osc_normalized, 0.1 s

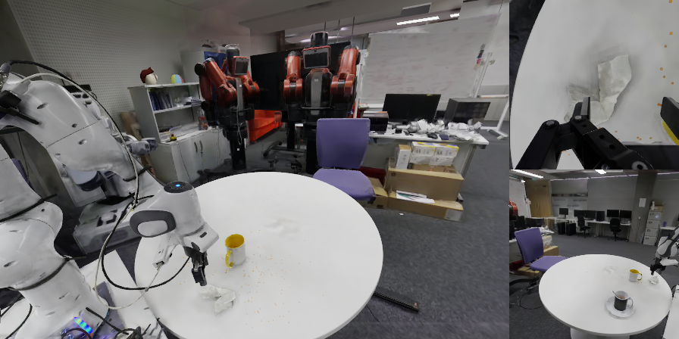R 326 -206 113, 2 -1 -100, 62 79 1, 73. Camera 127 -690 696, 64 65 -41, 68 -73 -8

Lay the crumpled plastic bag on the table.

[-0.001, 0.000, -0.004, 0.000, 0.000, 0.000, -0.65]
